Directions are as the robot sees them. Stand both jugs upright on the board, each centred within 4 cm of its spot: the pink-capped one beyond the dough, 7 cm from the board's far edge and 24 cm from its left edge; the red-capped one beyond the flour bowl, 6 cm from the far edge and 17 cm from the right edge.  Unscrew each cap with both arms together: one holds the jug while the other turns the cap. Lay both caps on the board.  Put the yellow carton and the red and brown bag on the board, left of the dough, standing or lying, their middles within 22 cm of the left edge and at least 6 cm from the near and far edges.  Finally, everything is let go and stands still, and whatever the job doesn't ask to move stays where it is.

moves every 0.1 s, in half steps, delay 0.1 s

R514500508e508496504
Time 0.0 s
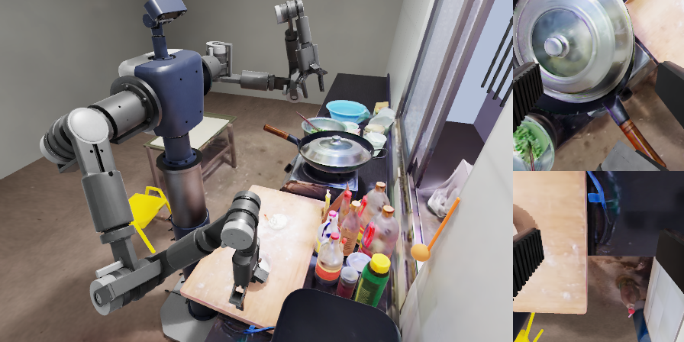C534 R494679362498600504463503407075e437646357 L565605545526596488412518456075e549597585

R545504530503498497500e525488510 L499500496
R589500563506496493500e549476523 L499500496
R621496592506494493500e574460532
R643490616505492490500e587444540
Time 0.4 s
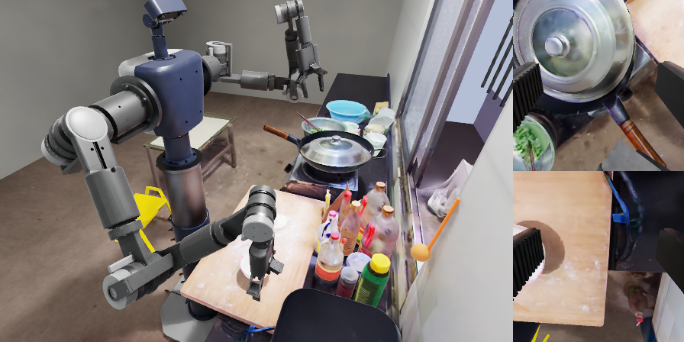C534 R509679371502600507464507407075e444642361 L565605546526596488412518456075e549597586

R652484629500494489500e594428546
R649478633494494489500e596414552
R637474622489496487500e588406555
R623474602484498487500e576404555
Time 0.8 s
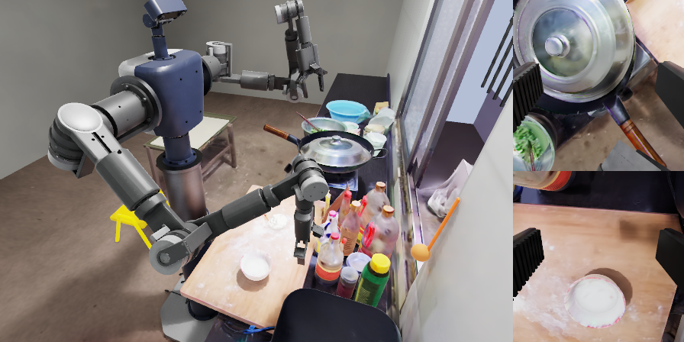C534 R542675398512599506468509406075e463627371 L565605546526596488412518456075e549597586

R605476576482502485500e562408552
R586476549482504485500e546418543
R565480525485502488500e531436533
R535488508491502493500e518462519
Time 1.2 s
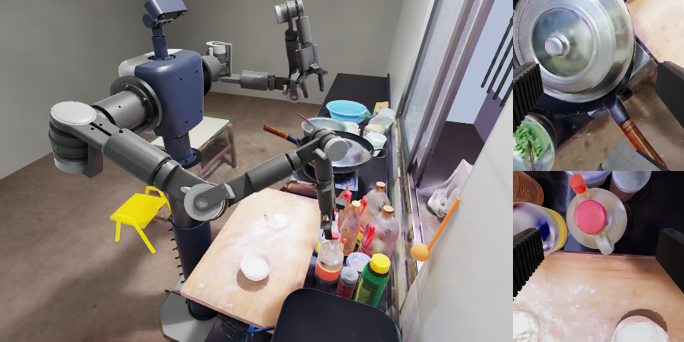C534 R563670413523597494467502406075e475610381 L565605546526596488412518456075e549597586

R510498498e507486506
R498504494
R496506495
R496508495
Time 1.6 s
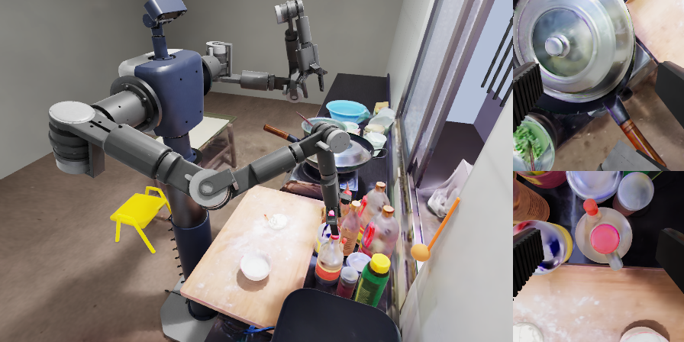C534 R567668414526596492467501406075e477606383 L565605546526596488412518456075e549597586

R496508495
R495508493
R496504495
R499502496
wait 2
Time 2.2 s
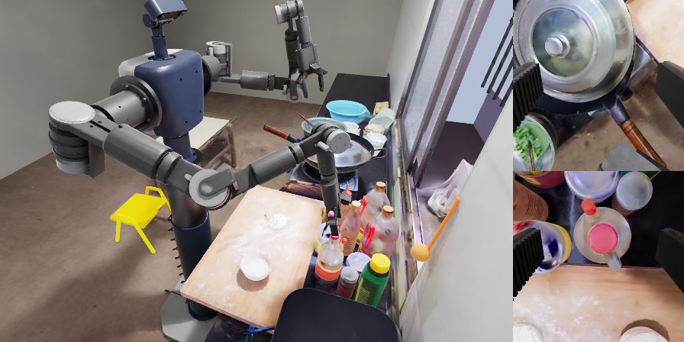C534 R567669414526596491467501406075e477606382 L565605546526596488412518456075e549597586

R499510498500500500491
R497520499500500500491
R497524499501500502483
R499524496501500502490
R497524499500500500486
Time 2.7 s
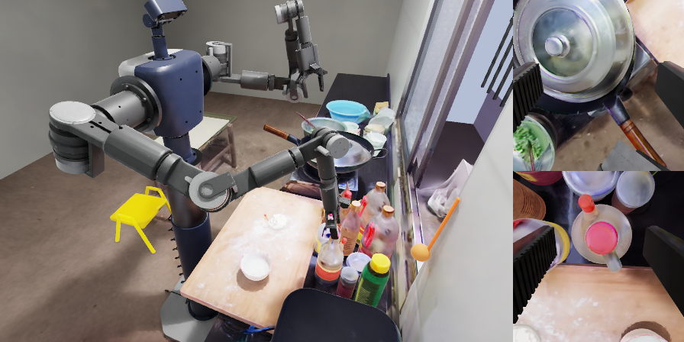C534 R567672414525596492466501406058e476607382 L565605546526596488412518456075e549597586

R497524499500500500492
R499520498500500500489
R500516500500500500495
R498510501498500501460
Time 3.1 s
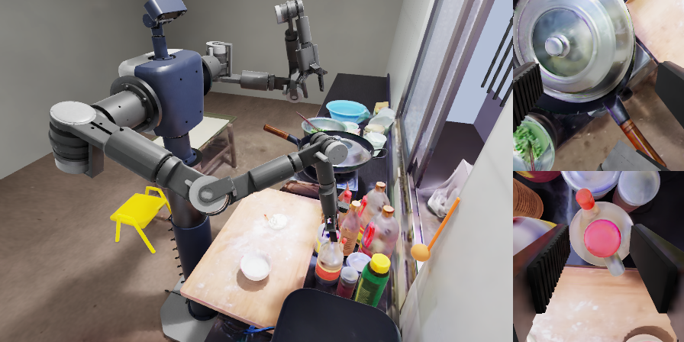C534 R567676414525596492467501406042e475609382 L565605546526596488412518456075e549597586

R498504501498500501460
R501500502500500500474
R500500500500500500475
R500500500500500500475
R500484500
R500468500
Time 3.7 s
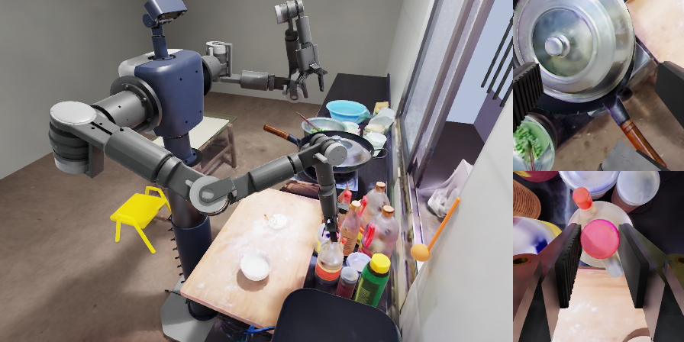C534 R566677413525596491467500406027e476609382 L565605546526596488412518456075e549597586

R502442499
R504420499
R506448500
R504484500
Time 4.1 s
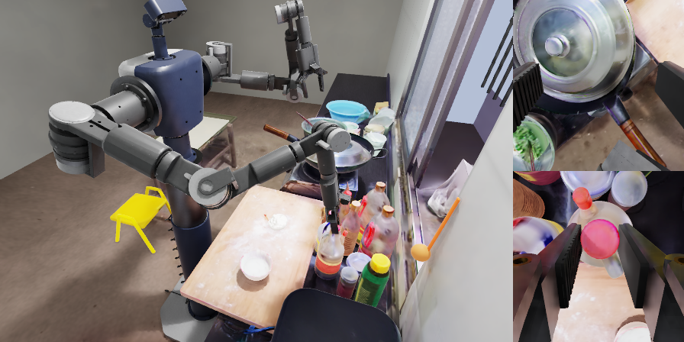C534 R566666413525596491466499406027e477605382 L565605546526596488412518456075e549597586

hold
hold
hold
hold
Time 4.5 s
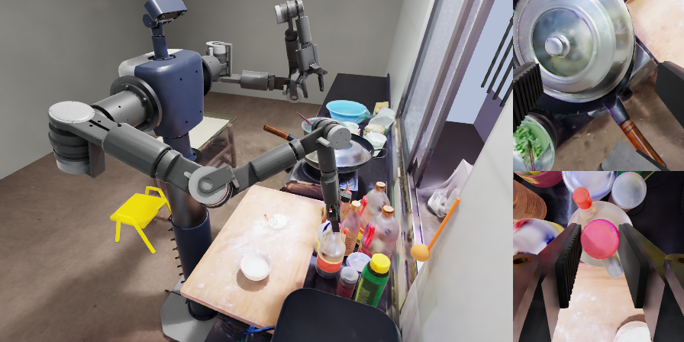C534 R566666413525596491466499406027e477604382 L565605546526596488412518456075e549597586

hold
hold
R500500500500502500490e500500500
R496500500502510499490e500504504
R490502497503518501490e499512509
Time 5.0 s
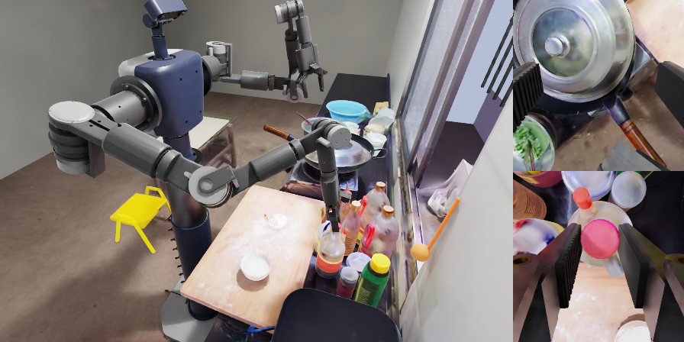C534 R566665413525596491465500406027e477604382 L565605546526596488412518456075e549597586

R486504497503526501490e500516517
R481504501503534501490e501520519
R477504500503540501490e500522523
R473504497504546500490e499528526
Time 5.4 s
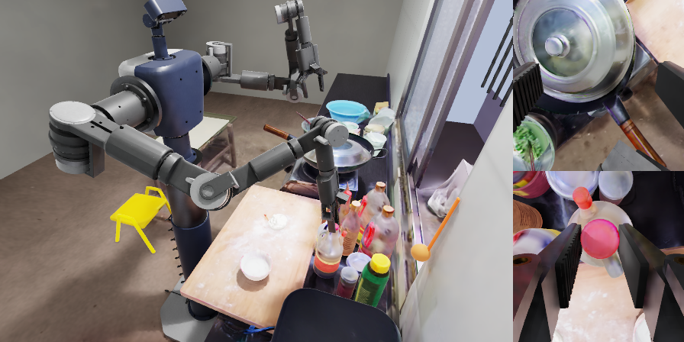C534 R563665412522597487444501417027e477607385 L565605546526596488412518456075e549597586

R468506495504552500490e498530529
R464506494504558500490e497530531
R461506493504562500490e495530534
R456508491503564501490e495532534
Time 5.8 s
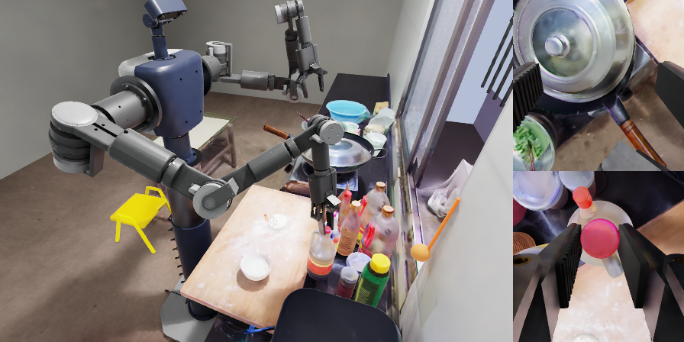C534 R555666409514597480411504455027e476614392 L565605546526596488412518456075e549597586

R452508490503566501490e493532534
R448508492503566501490e492532531
R448508492503564501490e491528529
R446510492501562502490e491528529
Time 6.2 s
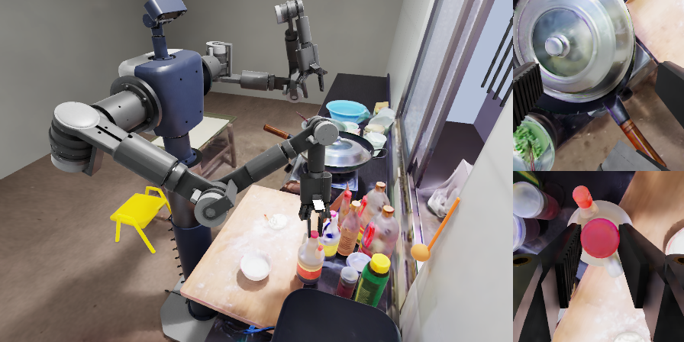C534 R545667405504597477400503499027e475620398 L565605546526596488412518456075e549597586

R447510494499558503490e491524529
R450510497500552504490e492520524
R456508497500546504490e493516522
R463506499499538503490e494514517
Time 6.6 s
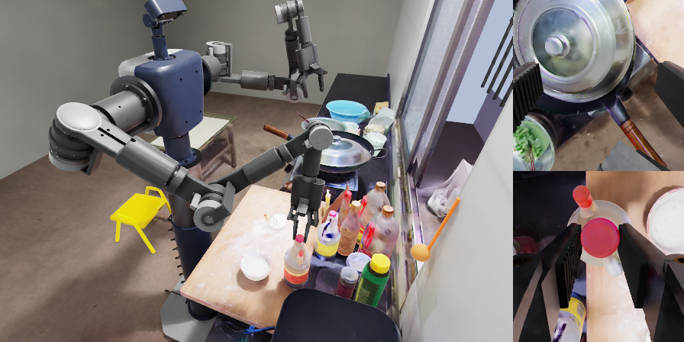C534 R534669403491597477409502541027e473624403 L565605546526596488412518456075e549597586

R473504501499528503490e496510512
R485504501499516503490e498506507
R494502502e499504503
hold
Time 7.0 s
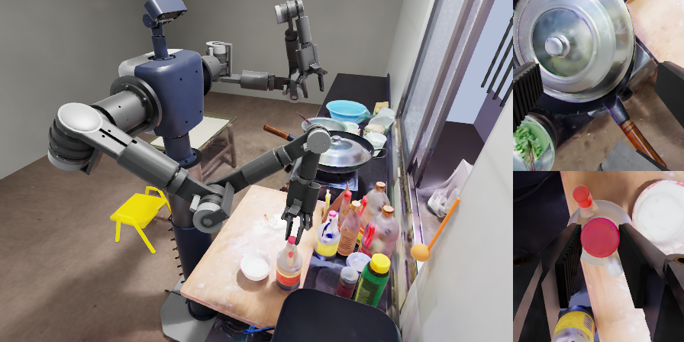C534 R529670403486597479418500557027e473626405 L565605546526596488412518456075e549597586

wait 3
R500502500
R500504500
R500504500
hold
R500504500e499500481
R500506500e500500477
R500504494
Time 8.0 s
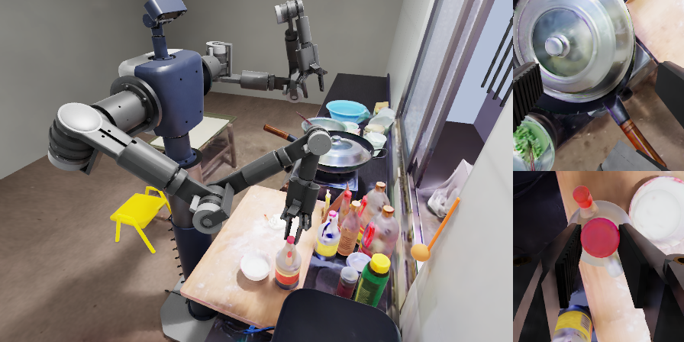C534 R529671403485597479418500557027e472626404 L565605546526596488412518456075e549597586

R500502496
R501502497
R500504500
R500504500
Re500498483
hold
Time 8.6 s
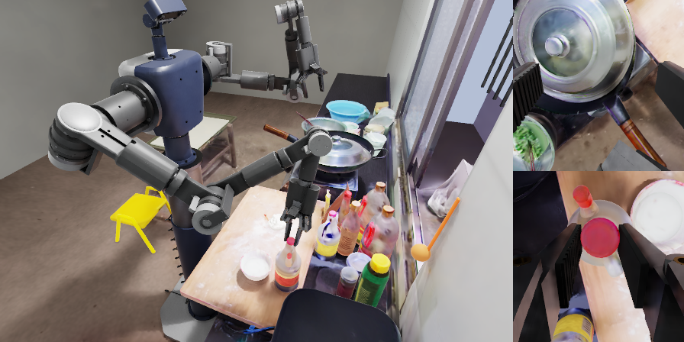C534 R529671403485597479418500558027e472626402 L565605546526596488412518456075e549597586

R500500500
R500502504
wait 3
L498502494498502501500e499502498
L494512479498508505500e498510494
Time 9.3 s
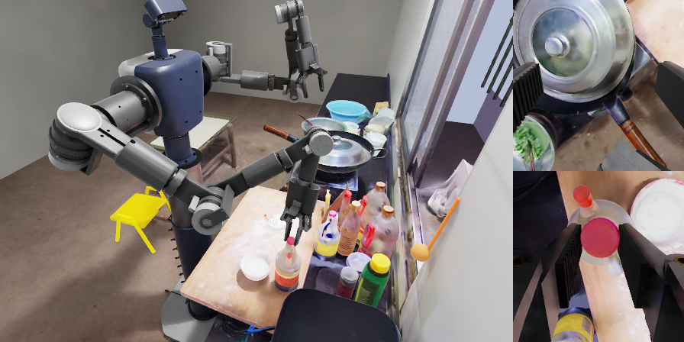C534 R529671403485597479418500558027e473625401 L565605545526596488412518456075e549598585

L490526457495516510500e496518489
L485538435492524514500e493530486
L476548417489530517500e491538482
L468556401484534521500e485548478
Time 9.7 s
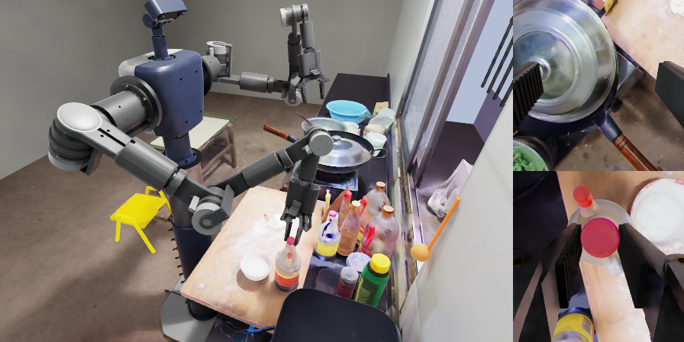C534 R529671403485597479418500558027e473625401 L563611534516596479405509469075e548602583

L461562389481538524500e482556475
L455566378476538526500e477562472
L450566369471538526500e472568470
L445566363467538525500e465572468
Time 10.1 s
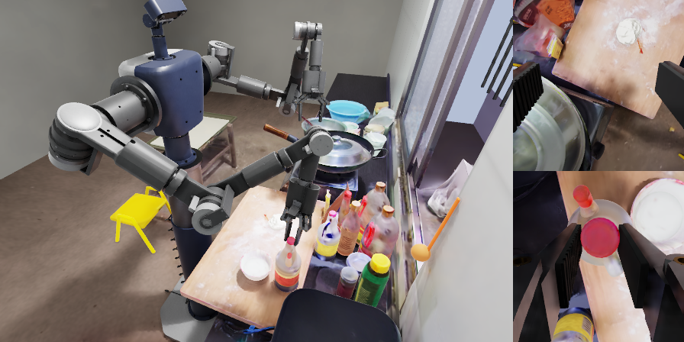C534 R529671403485597479418500558027e473625401 L555623509492592461400491499075e544614578

L444564359462534525500e459576470
L442562361459530522500e453576470
L446562364456524520500e447578471
L453562366456518518500e442576470
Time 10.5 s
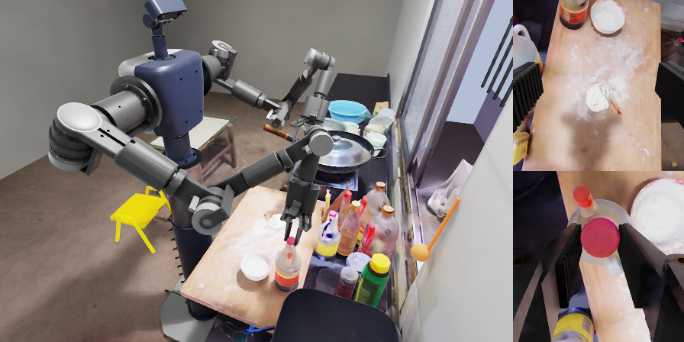C534 R529671403485597479418500558027e473625401 L544636477467573440406481529075e535629572

L459564370455512517500e436574472
L466568378457504516500e433570474
L472574389462498512500e430566477
L477580398465492509500e426562478
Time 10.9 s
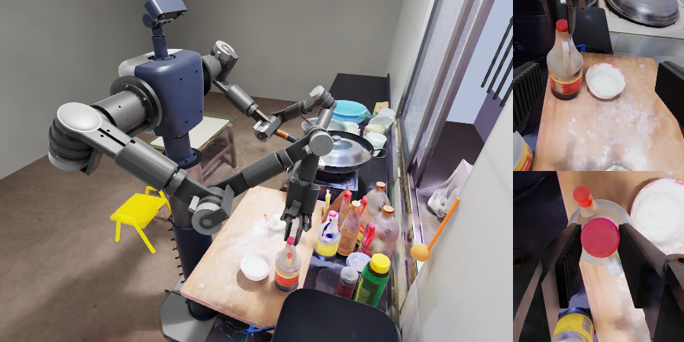C534 R529671403485597479418500558027e473625401 L537648449456545422410486542075e522644566

L481584407468486505500e425558481
L482590421475484503500e425552483
L484594433482482502500e430542483
L484594444485482501500e432536484
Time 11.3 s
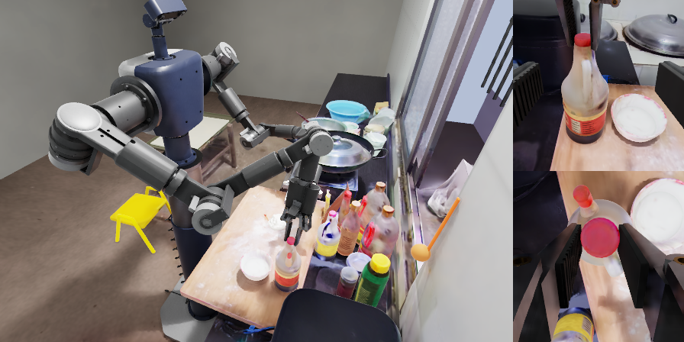C534 R529671403485597479418500558027e473625401 L536666430465525410406495535075e507655563

L483592455489482500500e438530487
L482586464493484498500e445526488
L484578474496486500500e452520492
L484562480497488499500e461514493
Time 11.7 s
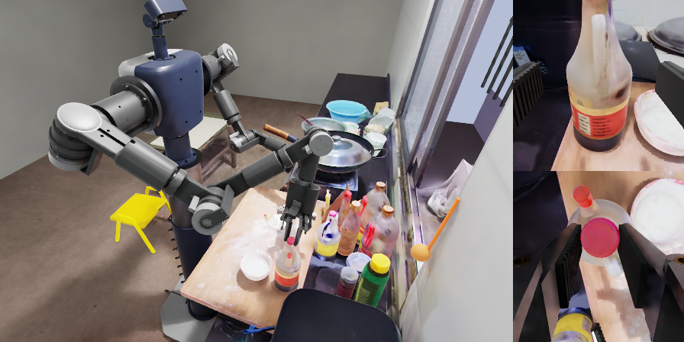C534 R529671403485597479418500558027e473625401 L533686420479518404402500521075e495662560

L487546488499492498500e471510496
L490528495e484506497
L495510498e494502500
hold
